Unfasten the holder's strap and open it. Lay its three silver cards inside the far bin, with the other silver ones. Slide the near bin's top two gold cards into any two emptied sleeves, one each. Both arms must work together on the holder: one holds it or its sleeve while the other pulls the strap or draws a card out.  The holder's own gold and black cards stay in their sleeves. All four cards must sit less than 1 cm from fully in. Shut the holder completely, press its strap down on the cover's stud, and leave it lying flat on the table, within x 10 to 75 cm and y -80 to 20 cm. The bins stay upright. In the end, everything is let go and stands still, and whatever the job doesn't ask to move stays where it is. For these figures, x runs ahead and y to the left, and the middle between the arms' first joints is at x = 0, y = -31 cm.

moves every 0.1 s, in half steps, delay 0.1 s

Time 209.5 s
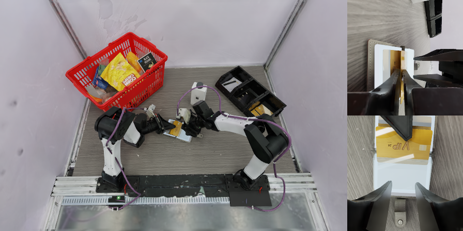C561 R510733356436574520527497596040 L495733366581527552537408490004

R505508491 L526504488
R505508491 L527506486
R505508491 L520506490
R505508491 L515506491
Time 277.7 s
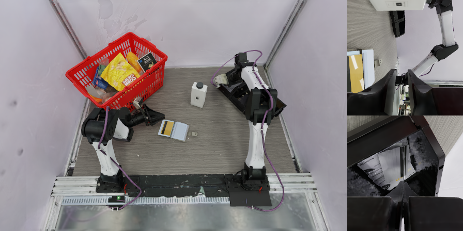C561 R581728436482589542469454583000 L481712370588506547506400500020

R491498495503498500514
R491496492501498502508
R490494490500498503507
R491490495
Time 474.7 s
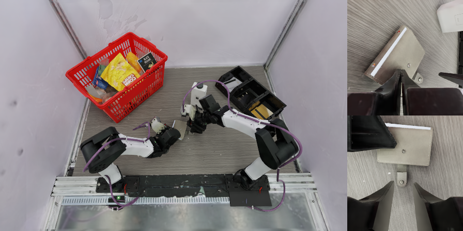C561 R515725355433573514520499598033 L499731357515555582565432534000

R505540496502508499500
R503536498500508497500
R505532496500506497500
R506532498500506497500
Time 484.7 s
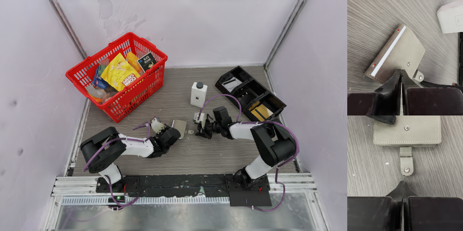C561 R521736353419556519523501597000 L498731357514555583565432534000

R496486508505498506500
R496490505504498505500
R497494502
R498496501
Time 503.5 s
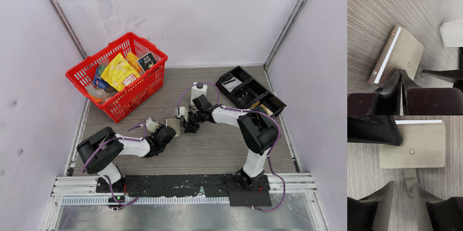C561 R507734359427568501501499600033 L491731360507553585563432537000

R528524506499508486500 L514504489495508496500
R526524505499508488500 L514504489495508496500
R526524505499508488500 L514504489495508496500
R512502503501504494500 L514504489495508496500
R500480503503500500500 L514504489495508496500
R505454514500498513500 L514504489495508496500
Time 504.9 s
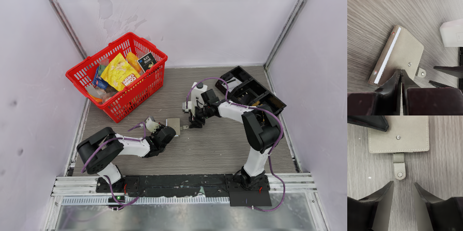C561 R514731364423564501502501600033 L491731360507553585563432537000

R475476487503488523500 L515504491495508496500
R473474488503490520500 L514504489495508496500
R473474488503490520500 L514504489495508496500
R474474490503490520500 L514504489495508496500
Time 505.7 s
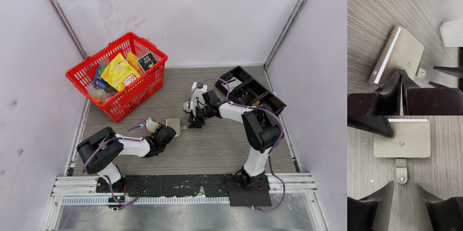C561 R512729363418557498498500600033 L491731360507553585563432537000

R495490496 L515504491495508496500
R499492498 L514504489495508496500
R502494499 L514504489495508496500
L514504489495508496500
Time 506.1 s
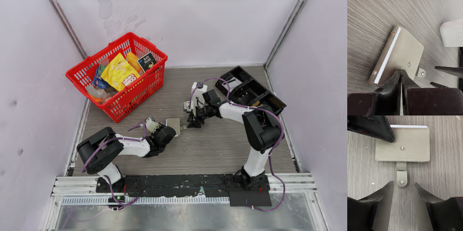C561 R511728363417556498497499600033 L491731360507553585563432537000

L514504489495508496500
R503504498 L514504489495508496500
R503506498 L514504489495508496500
R503506498 L514504489495508496500
R503506498 L514504489495508496500
R503506498 L514504489495508496500
R502506499 L514504489495508496500
R503504500 L514504489495508496500
R502504499 L514504489495508496500
R503504500 L514504489495508496500
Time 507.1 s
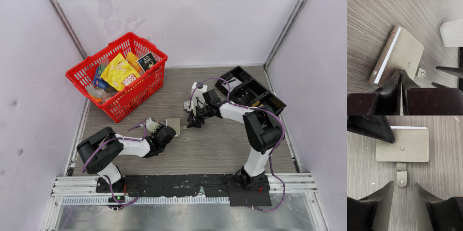C561 R511727363417555498497499600033 L491731360507553585563432537000

L515504491495508496500
L514504489495508496500
L514504489495508496500
L514504489495508496500
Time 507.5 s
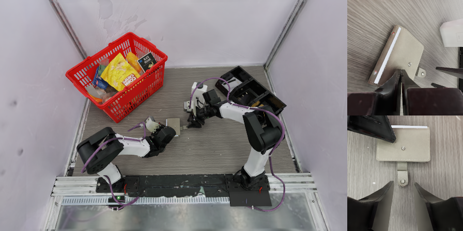C561 R511727363417556498497499600033 L491731360507553585563432537000

R498516501 L514504489495508496500
R494526499 L514504489495508496500
R493534498500498500500 L514504489495508496500
R491532502 L514504489495508496500
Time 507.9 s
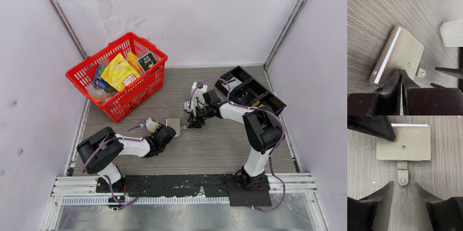C561 R511728363417556498497499600033 L491731360507553585563432537000

R491532505 L514504489495508496500
R492528506 L514504489495508496500
R494528505 L514504489495508496500
R492528503 L514504489495508496500
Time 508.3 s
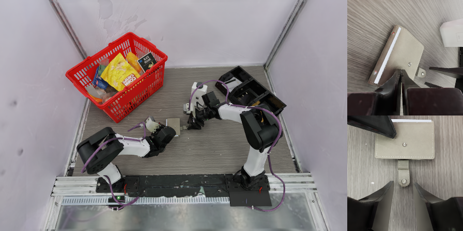C561 R511732362418557497497500600033 L491731360507553585563432537000

R492528503 L514504489495508496500
R494528505 L514504489495508496500
R494522505 L514504489495508496500
R494516505 L514504489495508496500
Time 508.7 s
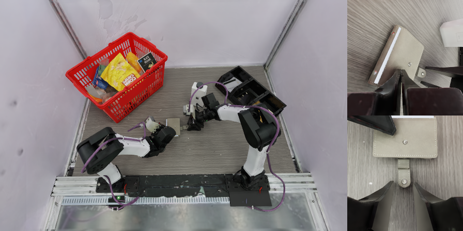C561 R511735362418557497497500600033 L491731360507553585563432537000

R494512505 L514504489495508496500
R494510505 L514504489495508496500
R495510504 L514504489495508496500
R497510502 L514504489495508496500
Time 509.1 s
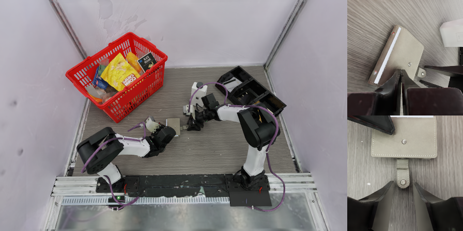C561 R511736363417556498497499600033 L491731360507553585563432537000

R497506500 L514504489495508496500
L514504489495508496500
L514504489495508496500
L514504489495508496500
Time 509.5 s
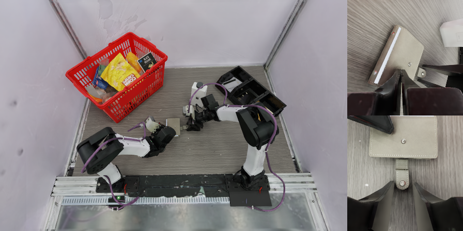C561 R510736363417556498496499600033 L491731360507553585563432537000

L514504489495508496500
L514504489495508496500
R499500498500500500495 L514504489495508496500
R496500498500500500495 L514504489495508496500
R496498498500500500494 L514504489495508496500
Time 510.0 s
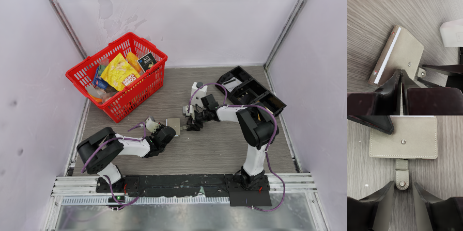C561 R510736363417556498496499600031 L491731360507553585563432537000

R497498500500500500494 L514504489495508496500
R498498501500500500495 L514504489495508496500
R500498503498500501494 L514504489495508496500
R500498503500500500494 L514504489495508496500
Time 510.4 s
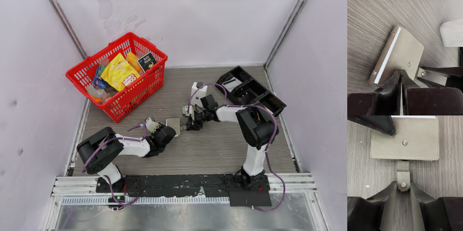C561 R510737362417556497496499600023 L491731360507553585563432537000

R500498503500500500495 L514504489495508496500
R501498504500502500494 L514504489495508496500
R501498504500502500495 L514504489495508496500
R501498504500502500495 L514504489495508496500
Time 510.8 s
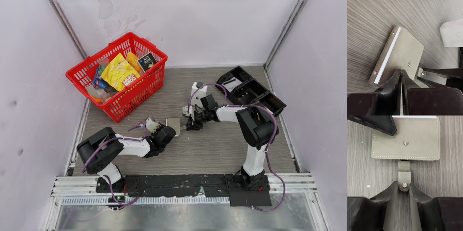C561 R510736362417556497495499600020 L491731360507553585563432537000

R501498504500502500507 L514504489495508496500
R501498504 L514504489495508496500
R500498503 L514504489495508496500
L514504489495508496500
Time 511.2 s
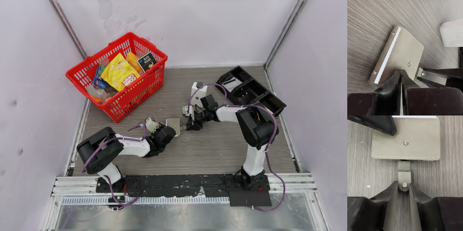C561 R510736362417556497496499600020 L491731360507553585563432537000

L514504489495508496500
L514506489495508496500
L514504489495508496500
L514504489495508496500
L514504489495508496500
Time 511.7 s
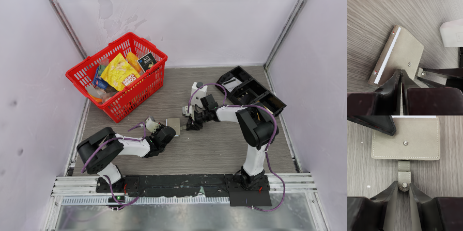C561 R510736362417556497496500600020 L491731360507553585563432537000

L514504489495508496500
L514504489495508496500
L514504489495508496500
L514504489495508496500
L514504489495508496500
L514504489495508496500
L514504489495508496500
L514504489495508496500
R497490502 L514504489495508496500
R494482502 L514504489495508496500
R491474502 L514504489495508496500
R487466503 L514504489495508496500
R481460502 L514504489495508496500
R476452501 L514504489495508496500
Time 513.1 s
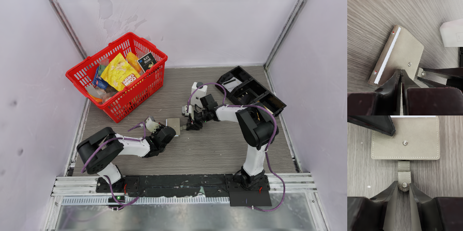C561 R510736362418558497497502600020 L491731360507553585563432537000

R468446502505496504500 L514504489495508496500
R460442501506496508500 L514504489495508496500
R456442501507494509500 L514506489495508496500
R452440500508494514500 L516504488495508496500
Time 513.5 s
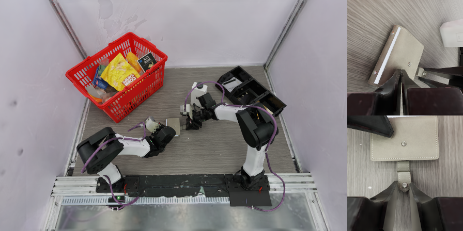C561 R509736362421561498500503600020 L491731360507553585563432537000

R447440500509492515500 L516504488495508496500
R446440499509490518500 L516504488495508496500
R448440498509488518500 L516504488495508496500
R449442496509488521500 L517504489495508496500
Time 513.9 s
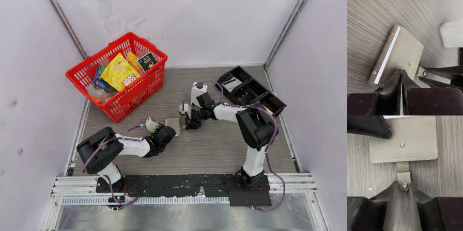C561 R509735363423564499502504600020 L490731360506553585563432537000

R452444497509486521500 L519504488495508496500
R454444495509486521500 L519504488496508495500
R454444495509486521500 L519504488495508496500
R454446495509486521500 L519504488495508496500
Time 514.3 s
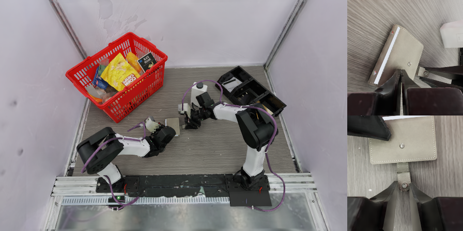C561 R508734363423564500502503600020 L490731360506552585563432538000

R456448496509488521500 L519504488495510496500
R459454493507488519500 L520504487495510496500
R465458494506488518500 L520504487495510494500
R472466494503490518500 L520504487495510494500
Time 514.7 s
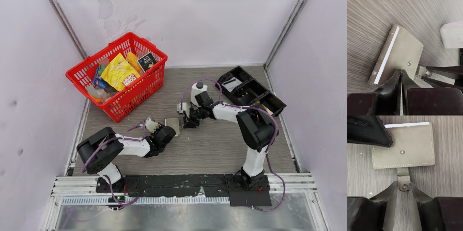C561 R505732363422562500500501600020 L490731360506552585563432538000

R481476495501492514500 L520504487495510494500
R496486495499496508500 L520504487495510494500
R502492496 L520504487496510495500
R504494499 L520504487496510495500
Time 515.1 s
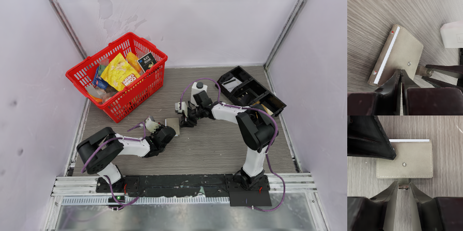C561 R502729362418557498496499600020 L490731360506552585563432538000

R506496498 L520504487495510496500
R506496498 L520504487495510496500
R505496496 L519504488495510496500
R504498495 L519504488495510496500
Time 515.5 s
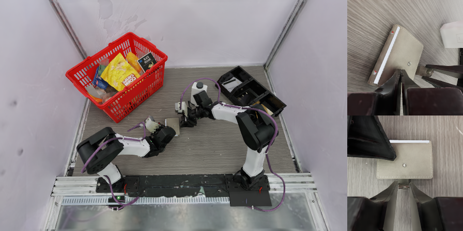C561 R501728362418557497496499600020 L490731360506552585563432537000

R504498495 L520504487495510496500
R504500495 L520506487495510496500
R505500496 L519506488495508496500
R505502496 L519506488495508496500
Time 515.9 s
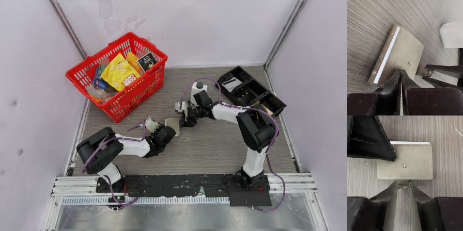C561 R501728362417556497496499600020 L490731360506552585563432537000

R505504496 L519506488495510496500
R505506496 L517508487495510496500
R504506495 L517508487495510496500
R503506498 L517508487495508496500
R503508498 L517508487495508496500
R493508498 L517508482495508496506
R483508498 L517510477495508496500
R476508498 L518510474495508496500
R470508500 L517512469493508498500
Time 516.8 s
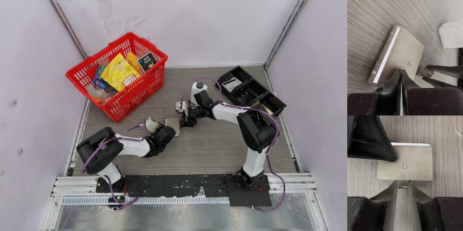C561 R502727362417556497496499600020 L491730360507552585562431537000

R471508502 L515512471493508498500
R464510503 L515512473493508498500
R462512504 L514512476493510498500
R461512508 L514512476493510498500
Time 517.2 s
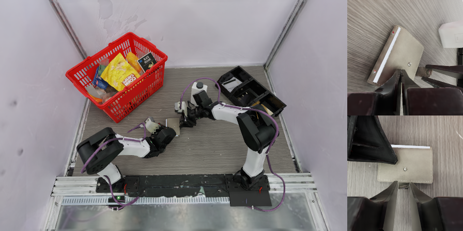C561 R500727361417555497496500600020 L491730360506551586562431537000

R458514507 L513512477493510498500
R455516507 L513512477493510498500
R453518508 L513512477492510499500
R460520511 L513510477492508499500
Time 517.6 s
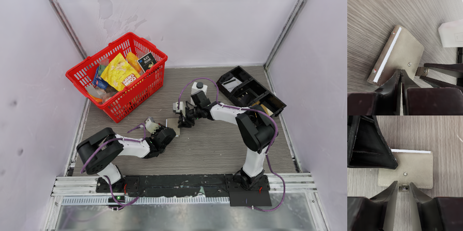C561 R498727361417555497496500600020 L491731360507551586562430537000

R465518510 L514510479493508501500
R467518510 L513510480493508501500
R470518510 L514510479493510501500
R470518510 L514510479492510499500
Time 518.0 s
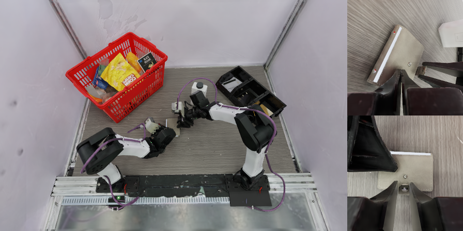C561 R497727361417555496496500600020 L491731359507551585562430537000

R470518510 L514510479492510499500
R475516510 L514510479493510498500
R486512508 L517508479493510498500
R498510507 L520508480493510498500
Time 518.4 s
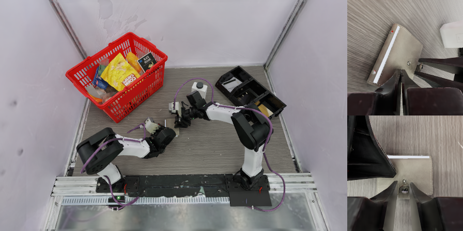C561 R493728361417555496495500600020 L490731359506552585562431538000

R502508506 L518508481493510498500
R505506506 L518508481493510498500
R505506506 L518508481493510498500
R505504506 L518508481493510498500
